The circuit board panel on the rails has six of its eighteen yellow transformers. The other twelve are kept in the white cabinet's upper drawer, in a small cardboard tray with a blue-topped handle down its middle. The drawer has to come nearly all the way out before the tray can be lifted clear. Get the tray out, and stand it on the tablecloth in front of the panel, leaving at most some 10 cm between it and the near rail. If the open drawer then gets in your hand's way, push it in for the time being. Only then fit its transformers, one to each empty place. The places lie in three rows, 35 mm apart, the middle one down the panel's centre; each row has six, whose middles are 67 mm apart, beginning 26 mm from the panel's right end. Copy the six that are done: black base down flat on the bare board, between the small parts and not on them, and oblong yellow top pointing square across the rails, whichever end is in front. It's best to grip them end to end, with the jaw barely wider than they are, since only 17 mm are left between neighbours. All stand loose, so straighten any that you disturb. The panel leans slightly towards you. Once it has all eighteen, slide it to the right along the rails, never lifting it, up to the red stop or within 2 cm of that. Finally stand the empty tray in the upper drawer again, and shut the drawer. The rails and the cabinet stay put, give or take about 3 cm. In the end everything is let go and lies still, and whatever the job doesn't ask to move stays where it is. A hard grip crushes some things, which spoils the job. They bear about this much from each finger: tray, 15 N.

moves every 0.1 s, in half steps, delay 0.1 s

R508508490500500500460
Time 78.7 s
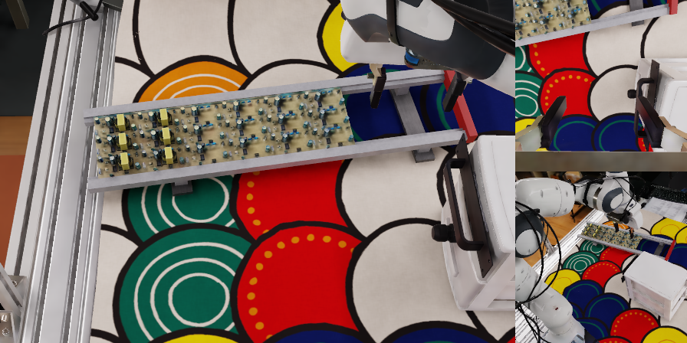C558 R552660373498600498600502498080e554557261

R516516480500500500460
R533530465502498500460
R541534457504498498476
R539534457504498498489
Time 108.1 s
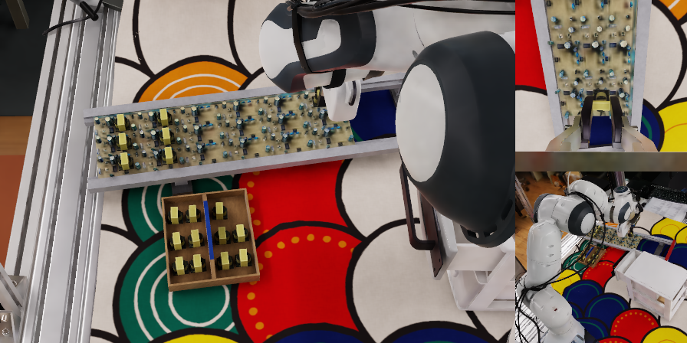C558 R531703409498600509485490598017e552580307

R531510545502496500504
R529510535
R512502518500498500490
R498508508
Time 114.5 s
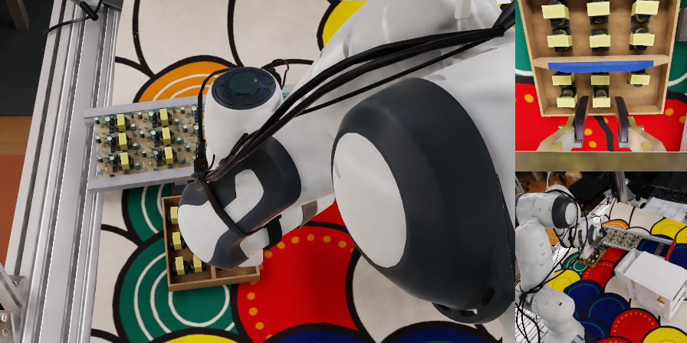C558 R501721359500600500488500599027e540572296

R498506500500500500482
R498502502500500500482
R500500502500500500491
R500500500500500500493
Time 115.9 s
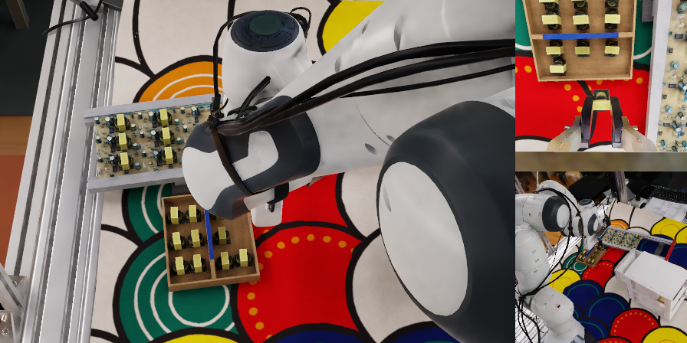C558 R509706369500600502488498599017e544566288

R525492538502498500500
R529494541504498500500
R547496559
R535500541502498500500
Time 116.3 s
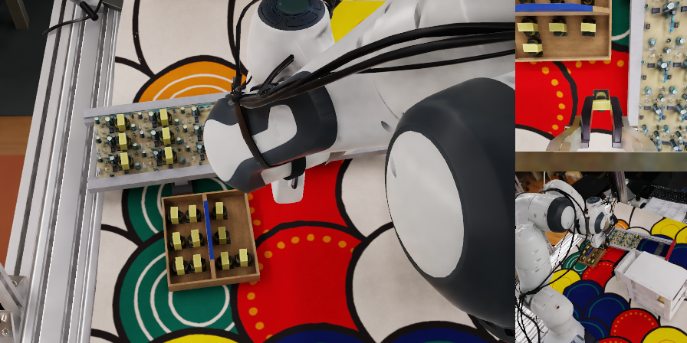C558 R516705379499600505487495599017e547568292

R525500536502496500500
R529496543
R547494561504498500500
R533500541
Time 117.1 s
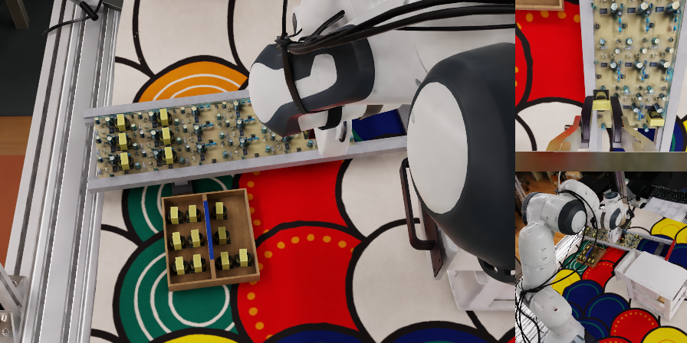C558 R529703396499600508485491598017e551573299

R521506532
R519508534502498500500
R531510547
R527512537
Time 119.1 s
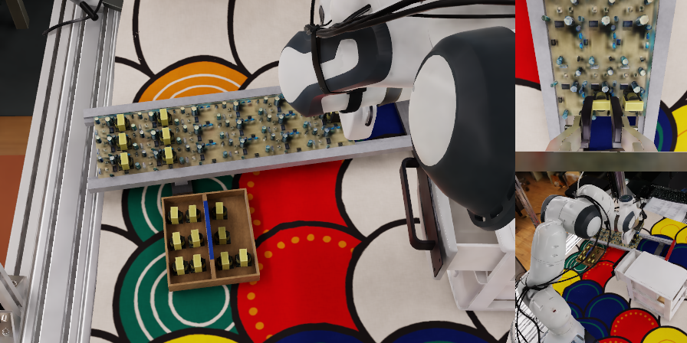C558 R538712409498599511483489598019e555582309

hold
hold
hold
hold
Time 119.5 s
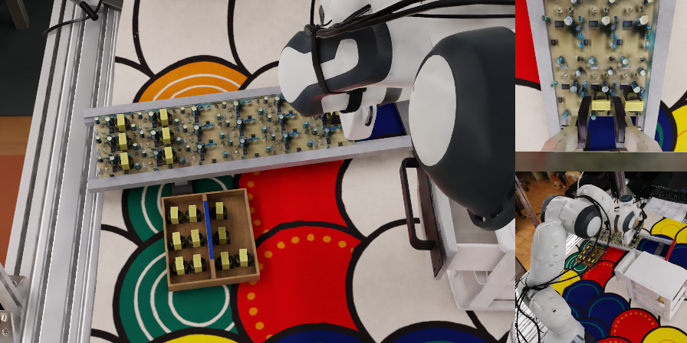C558 R538712409498599511483489598022e555581309

hold
R500484498
R500468496
R489456472
R475458448496502500500
R475476452
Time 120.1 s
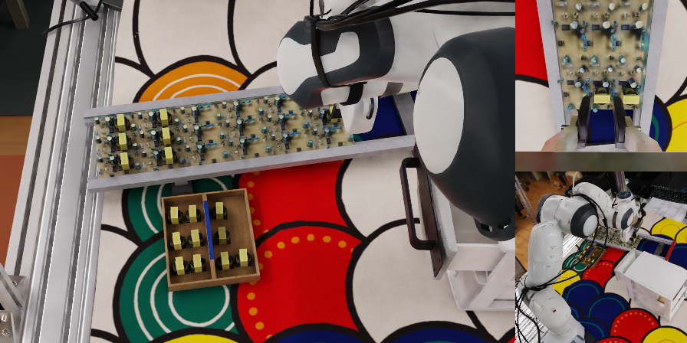C558 R536706406498599510483489598022e554578306

R475492456498502500506
R471506449498502500506
R461510435496502500500
R459502435
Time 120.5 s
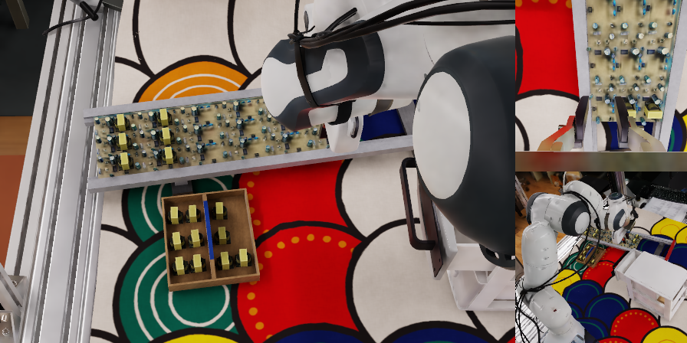C558 R530705395499600508485492598027e552573300

R465502439498502500500
R469506439498504500500
R465506437
R463504439498502500500
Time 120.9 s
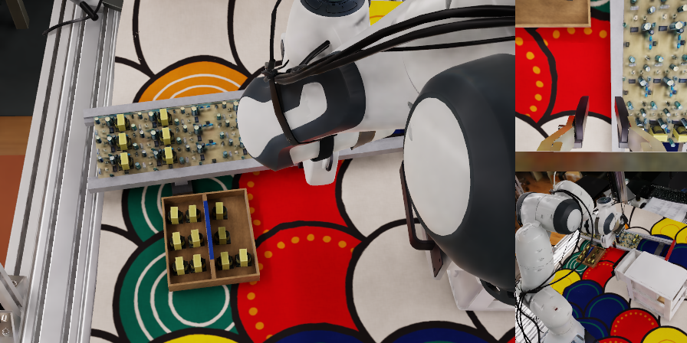C558 R522706382499600506486494599027e549570294

R465504439496504500500
R465504439
R463506439498502500500
R463506437498502500500
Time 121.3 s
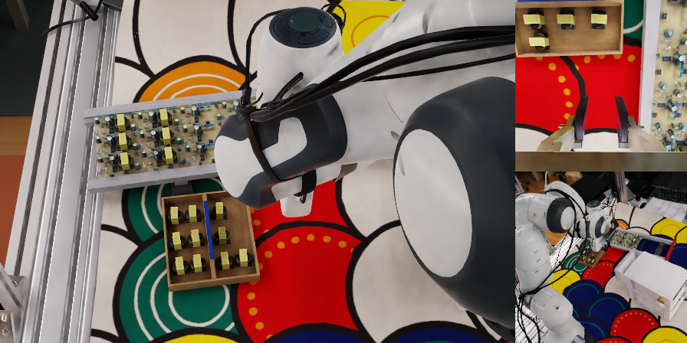C558 R514708368499600503488497599027e546567289

R465504441496504500500
R471502449
R475502456
R481502464498502500500
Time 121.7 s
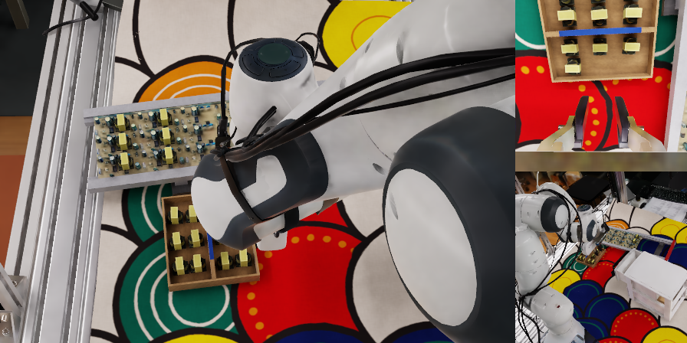C558 R508709359500600501490499599027e544565286

R486502476
R490500482
R490500482
R490500480
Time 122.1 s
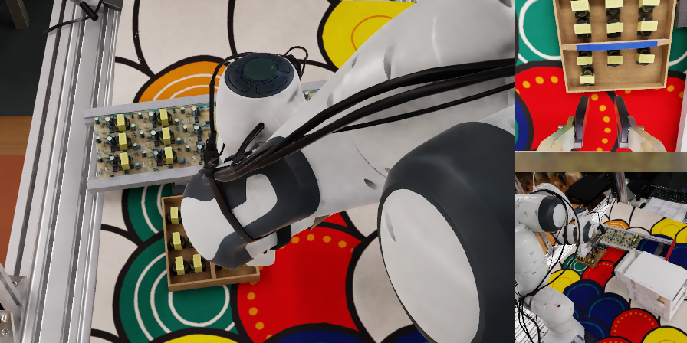C558 R505709354500600500491500600027e543564284

R490500484
R494500486
R494500486
R492500486498502500500
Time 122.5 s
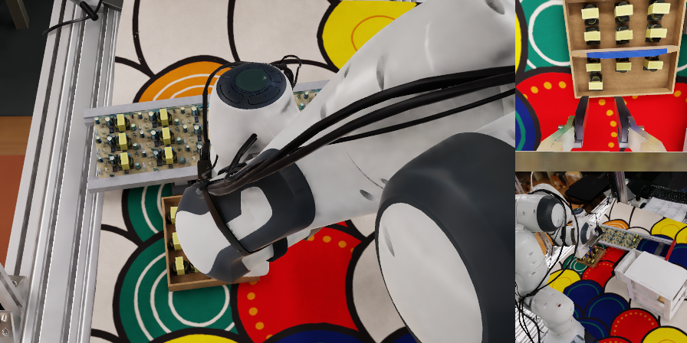C558 R503710351500600500491500600027e543564283

R494498490
R498498496
hold
hold
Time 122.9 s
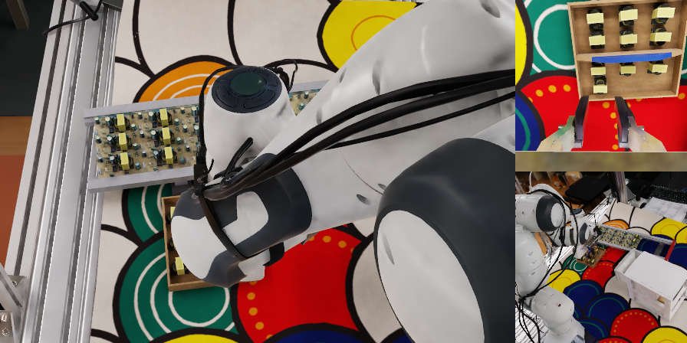C558 R502710349500600499492501600027e542565284

hold
R502512498
R502528498
R502546500
R500552502502498500500
R498542504
R498532502
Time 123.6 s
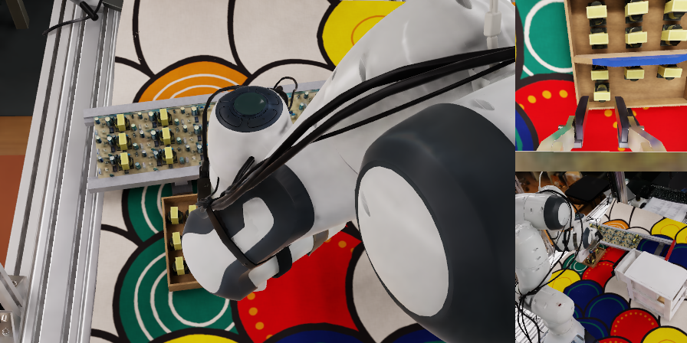C558 R502718349500600499491501600027e541567289

R500520502
R500514502
R498506502500500500482
R498502502500500500482
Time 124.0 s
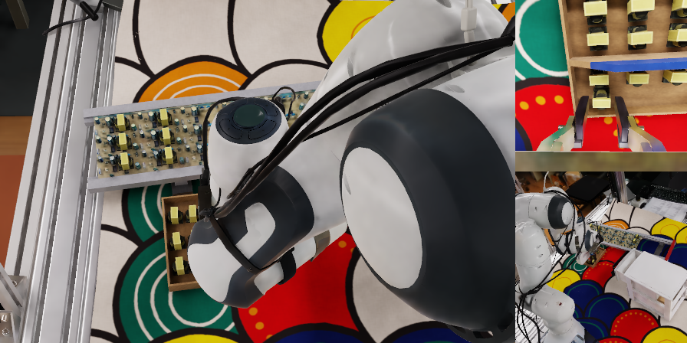C558 R503722349500600500491500600019e540570293

R498502500500500500491
R500502500500500500493
R500502500500500500494
R500502500500500500494
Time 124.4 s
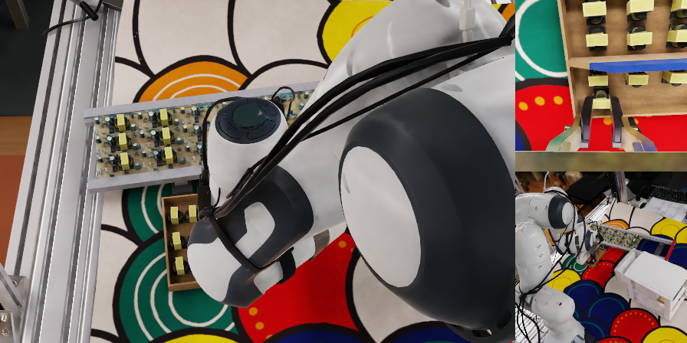C558 R502722349500600500491500600017e540570293

R500482500
R500462500
R508424510
R518402516
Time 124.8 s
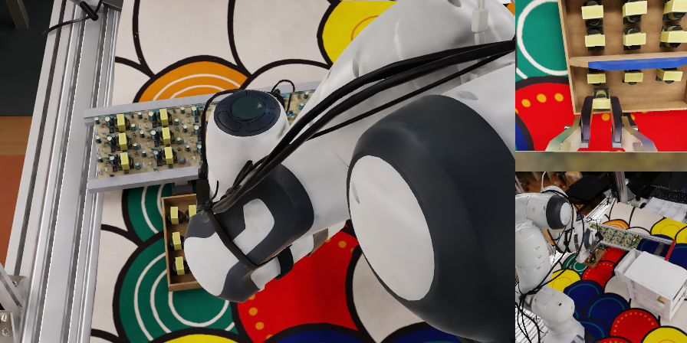C558 R502715350500600500491500600017e542567288

R533432535502498500490
R539474547504496500490
R543506557504496502504
R529502541
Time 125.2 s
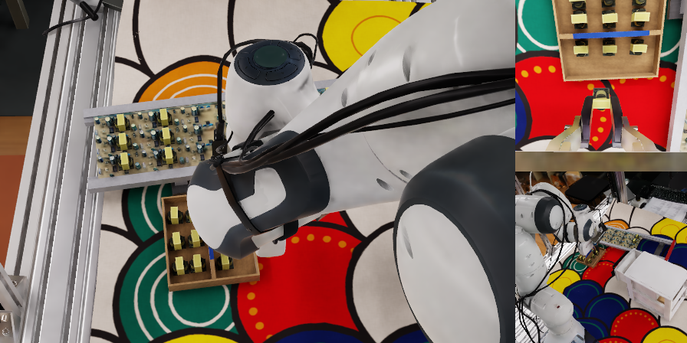C558 R509706358500600502489498599017e545563282

R527492539502498500490
R531492543502498500490
R547494561504496500504
R535500543
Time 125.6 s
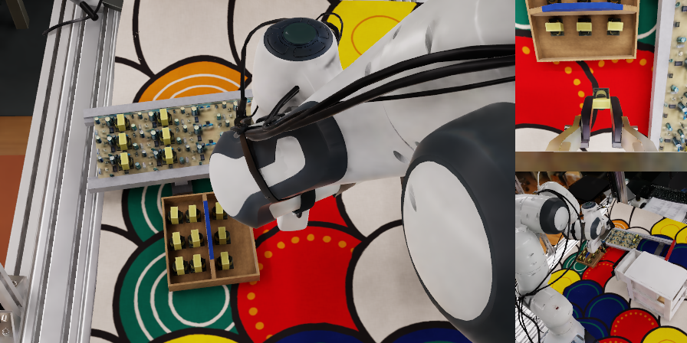C558 R516705368500600504488496599017e547565286

R525500536502498500490
R527496543
R547494561504496500504
R535500541
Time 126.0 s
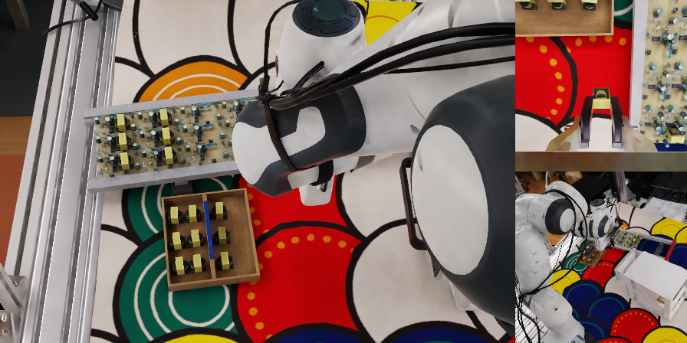C558 R523704377499600506486494599017e549567290

R525498536502498502490
R529496545502498502490
R545494563504498502490
R533500541
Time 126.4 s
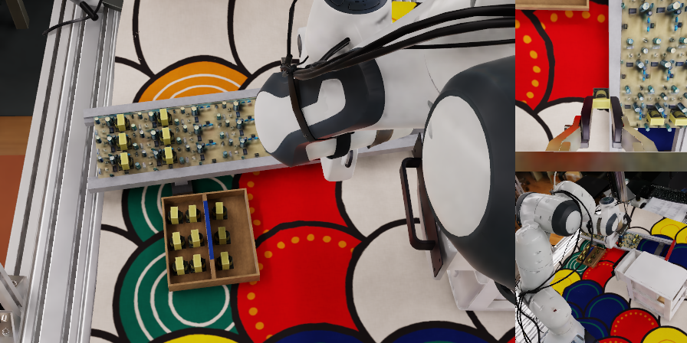C558 R531704387499600508485491598017e552569294

R521504534502496500490
R521506538
R533510547502498500490
R529510537
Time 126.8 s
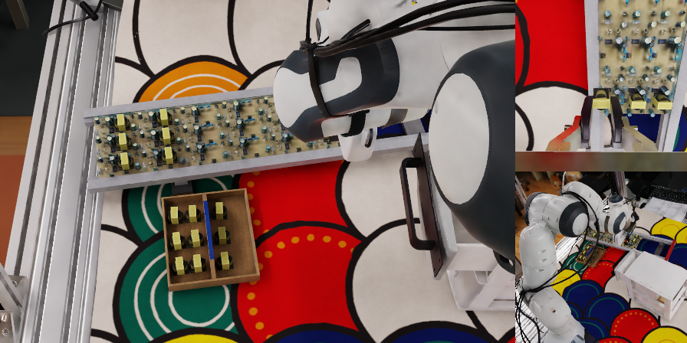C558 R537705395498599510483490598017e554572298

R512502518
R502508508
R500518504
R500524504
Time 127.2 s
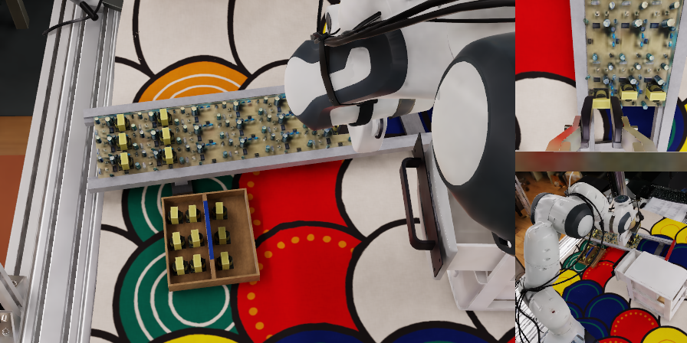C558 R539708399498600510483490598017e556575302

R500516506
R500510504
R500510504
R502514504
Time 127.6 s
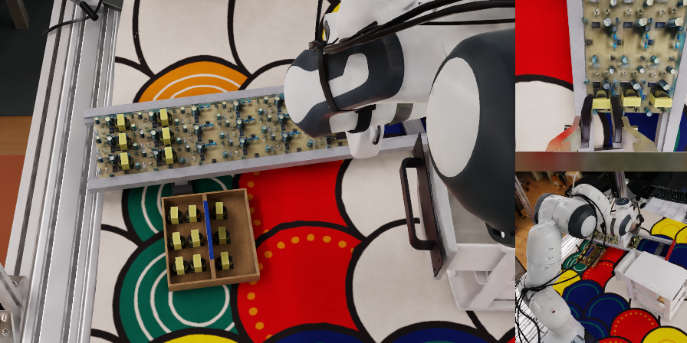C558 R539711399498600510483490598017e556577304

R502512504
R500504502
hold
hold
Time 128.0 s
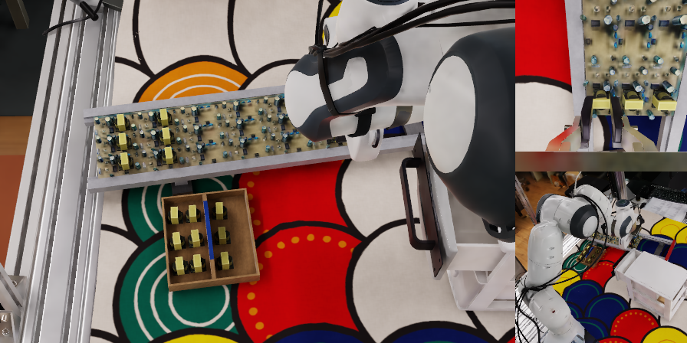C558 R539713400498600510483490598017e556578305

hold
R500500502502500500514
R500500502502500500505
hold
hold
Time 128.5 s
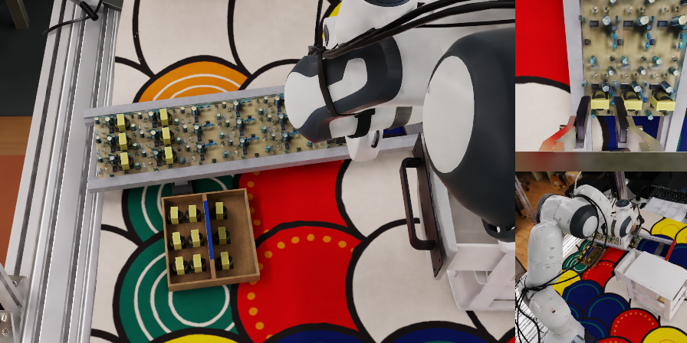C558 R539713400498599511483489598024e556578305

hold
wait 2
R500484498
R500468496
R478456478
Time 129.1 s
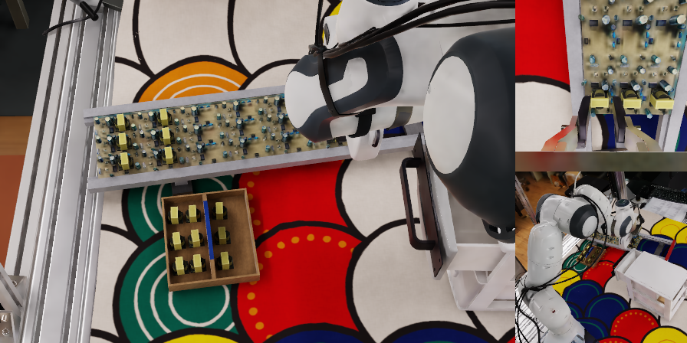C558 R539711400499599511483489598022e555577304

R455456461496502502500
R437480453494502502506
R439498459494502500506
R445512465496504500500
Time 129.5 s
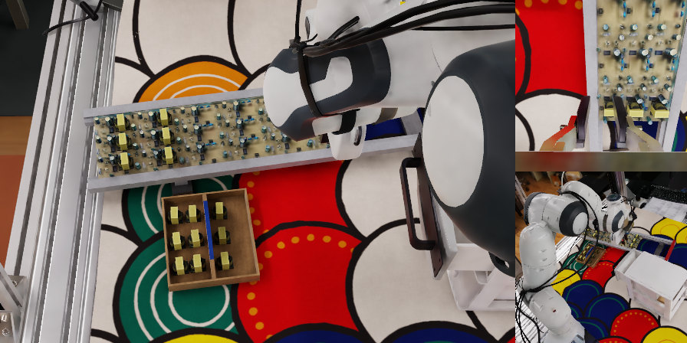C558 R530704393498600509484491598026e553572298

R445510465
R443506463498502500500
R445506461496504500500
R445506463496504498500
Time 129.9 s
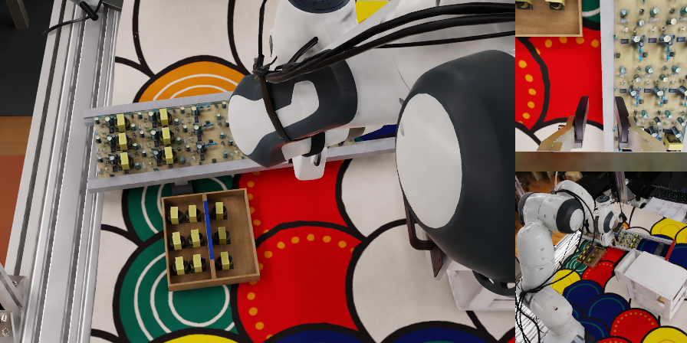C558 R518707385499600506486493599027e548571297

R445506463496502498500
R443506463496502500500
R447506463496504500500
R455504469
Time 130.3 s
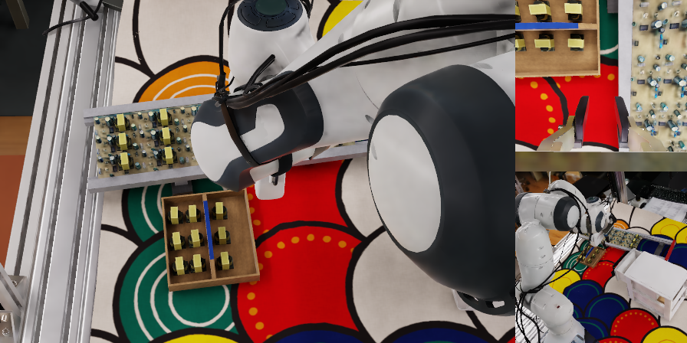C558 R506708378499600504488496599027e544571296

R461504473496502500500
R468502479
R480502486
R480502488
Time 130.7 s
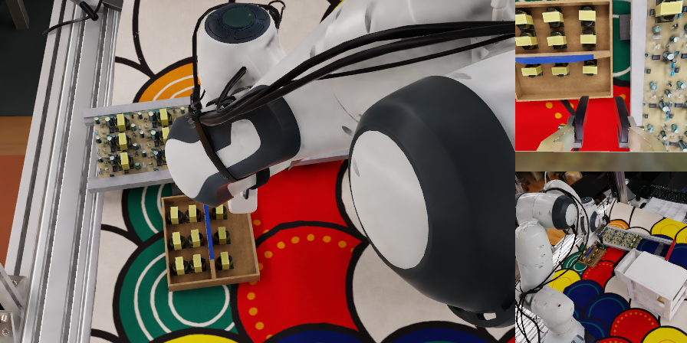C558 R498709373500600502489498599027e541571295

R482504488498502500500
R484502490
R488502492
R488502492
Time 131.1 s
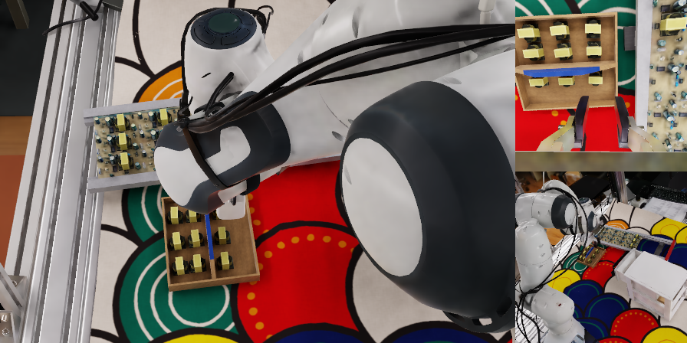C558 R495709371500600502490498600027e540571295

R486504490
R486504490498500500500
R492502496
hold
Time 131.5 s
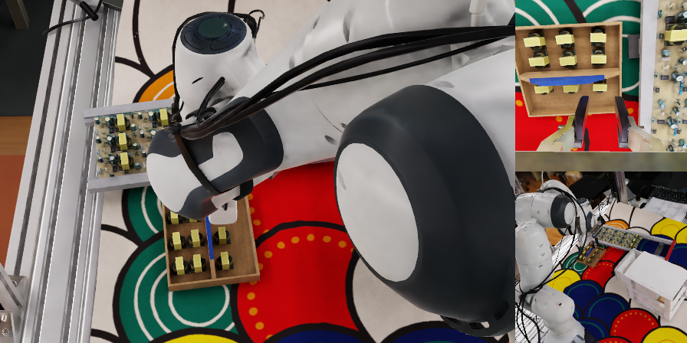C558 R493710369500600501490499600027e540571294

hold
hold
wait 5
R498514500498504500500
R498530498
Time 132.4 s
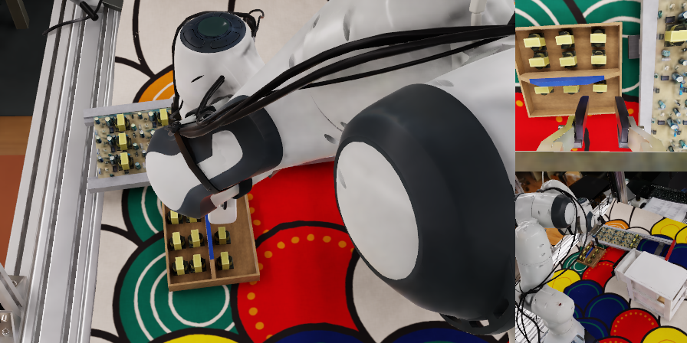C558 R493710369500600500491500600027e539572296

R500546500500506500500
R500550502502508500500
R500540502
R498530504
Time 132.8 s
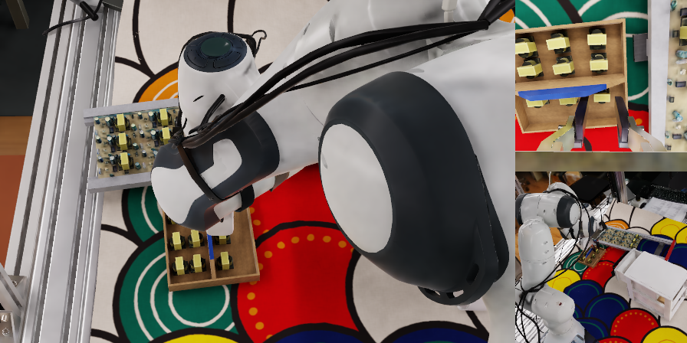C558 R493720368499600499495501600027e538576300

R502518504
R502512502
R500506502500500498482
R500500502500500498482
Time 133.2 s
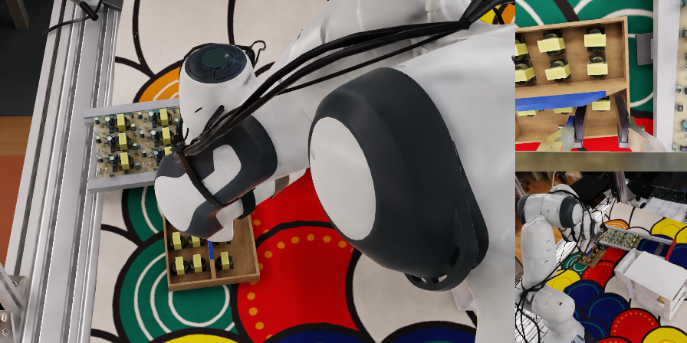C558 R493722369499600499495501600023e537578302

R500500502500500498491
R502500500502500500493
R502500500502500500493
R502500500502500500493
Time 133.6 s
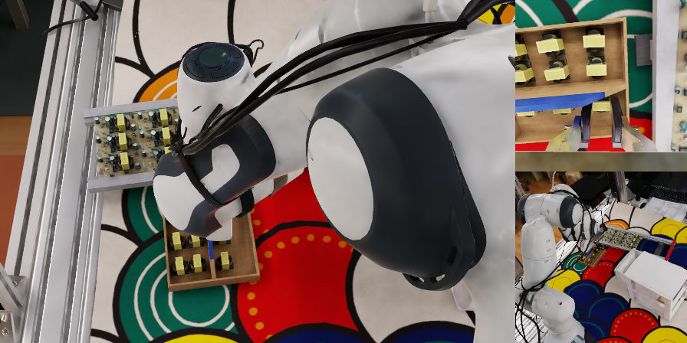C558 R493723369500600499495501600017e537578302

R502484500
R500468500
R504434502
R506412504
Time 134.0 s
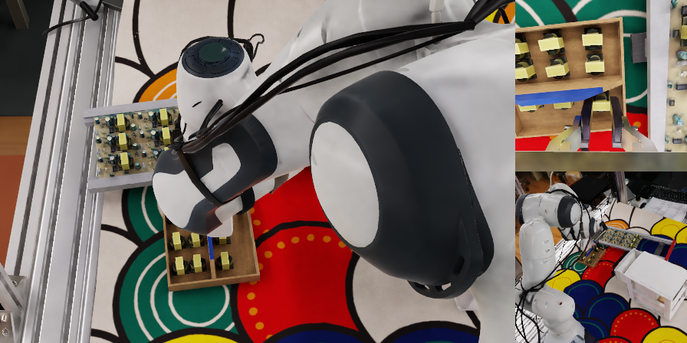C558 R493716370500600500495500600017e538575299

R521430528500498500490
R531464547502494500490
R531492555502494502504
R533494557504496502500
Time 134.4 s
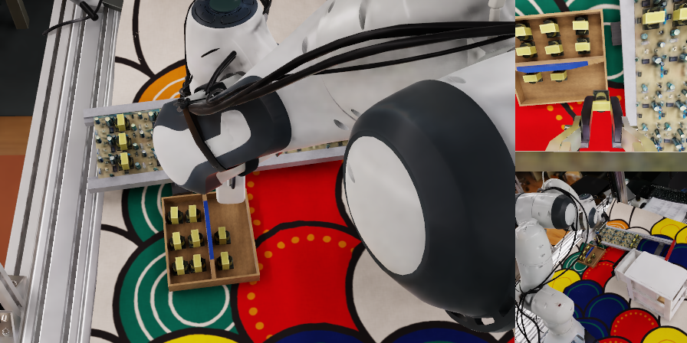C558 R498706378500600502493498600017e542571295

R533488559504494502490
R533494557504494500490
R535498559504496500490
R533496559504494500490
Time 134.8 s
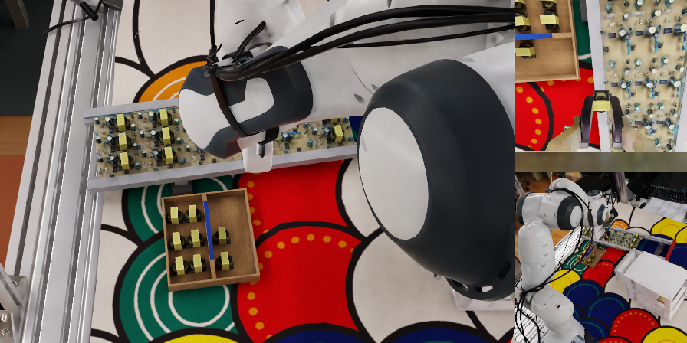C558 R506704390500600505490495599017e545574300

R533494559502494502490
R535494561502494502490
R533494561504494502490
R531494557504496502490
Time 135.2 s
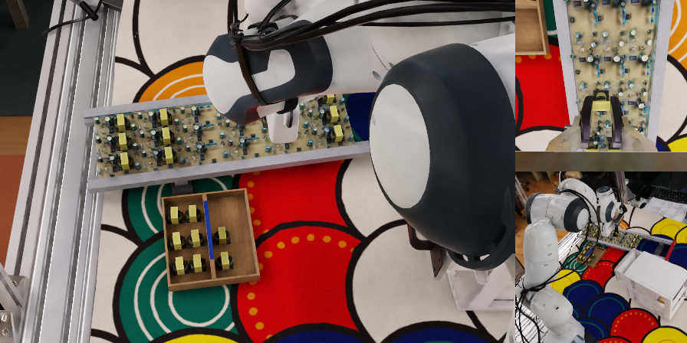C558 R512703400499600508486492599017e547577304

R529504551502496500490
R523514544502496500490
R517518538
R513512530502496502490
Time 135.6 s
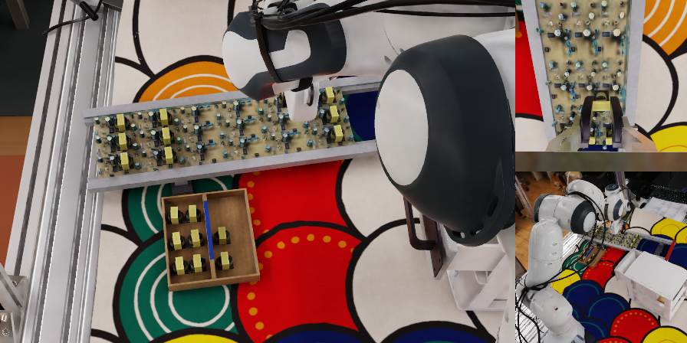C558 R518705411499600510484490598017e549582309

R510504520
R502510510
R496518504
R496520504
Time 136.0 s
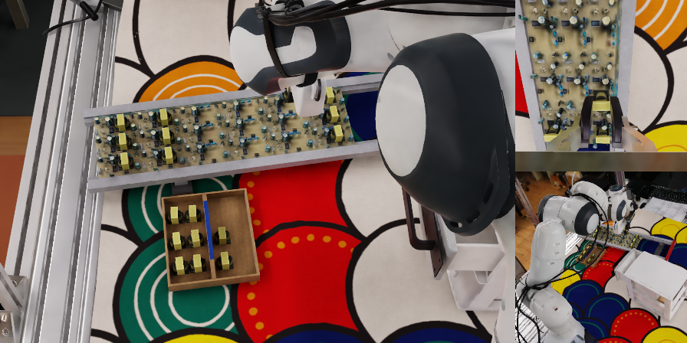C558 R519707413498599510482490598017e550584311

R500516506
R500512504
R498514504502500500504
R498514504
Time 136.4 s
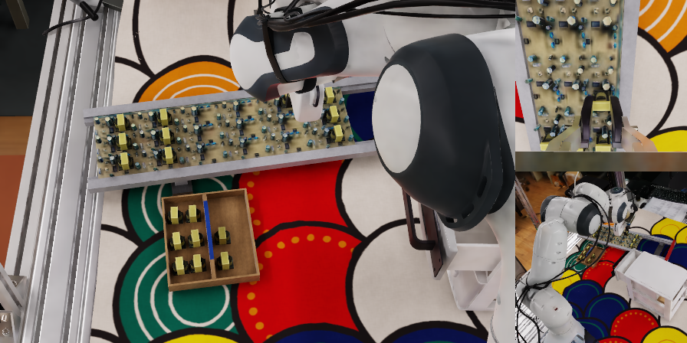C558 R519710414498599510482490598017e550586312

R500508504502500500490
hold
hold
hold
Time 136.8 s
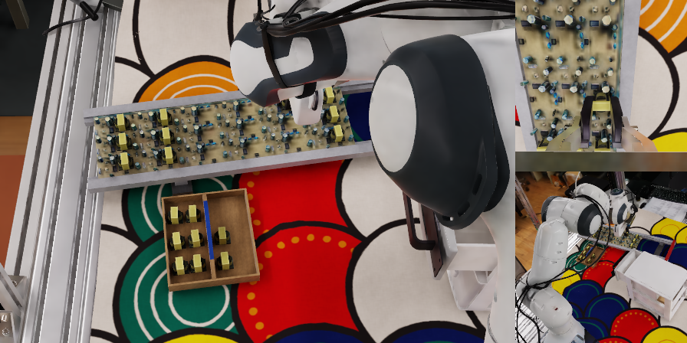C558 R519711414498599511482489598017e549587313

R500500502500500500504
R500500502500500500514
R500500500500500500505
hold
hold
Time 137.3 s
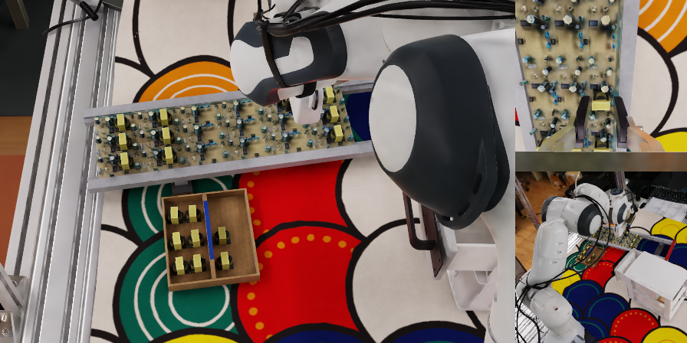C558 R519711414498599511482489598024e549587313

hold
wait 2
R500482498
R500464496
R489458470498502500500
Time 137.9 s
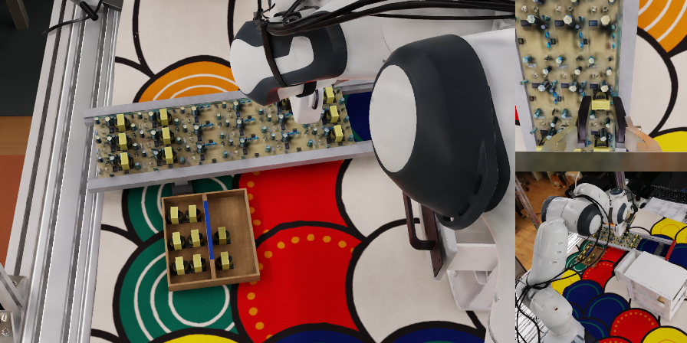C558 R519709414498599511482489598022e549585312

R477466444
R477482444496502500500
R477494448498502500505
R477504446496502500505
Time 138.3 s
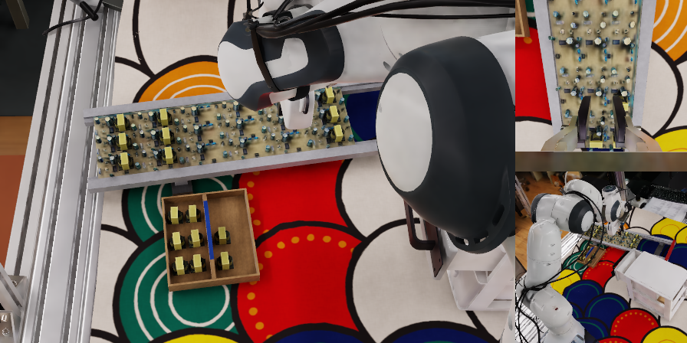C558 R516703405499600509483491598023e548579306

R469510431
R479502458
R483502460498502500500
R481506452
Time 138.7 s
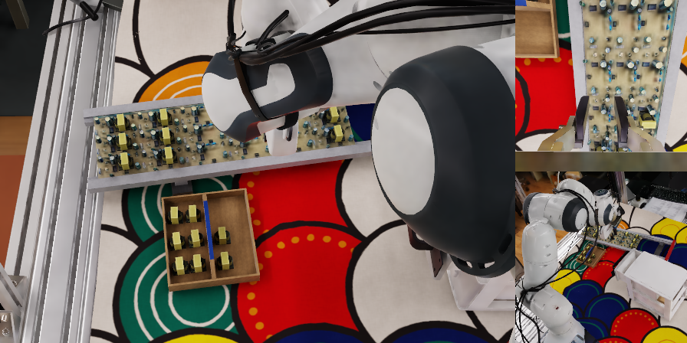C558 R511705394499600507484493598027e546575301

R469508431496502500500
R479500456
R483502460498502500500
R479508454496504500500
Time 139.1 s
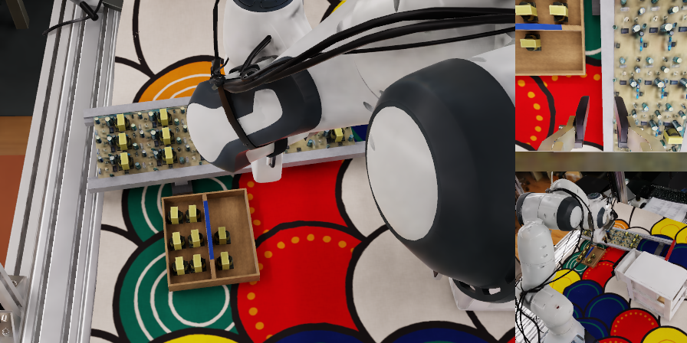C558 R506706384500600505485495599027e545572297

R467510429
R477500458
R485500462498502502500
R485506460
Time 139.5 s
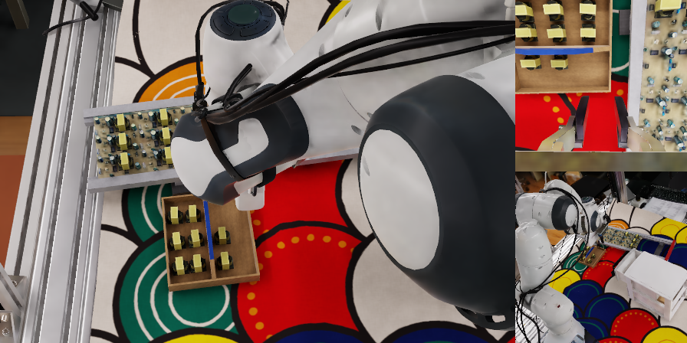C558 R501708374500600503487497599027e543570294

R477506448496502500500
R479500458
R490498476
R494502480
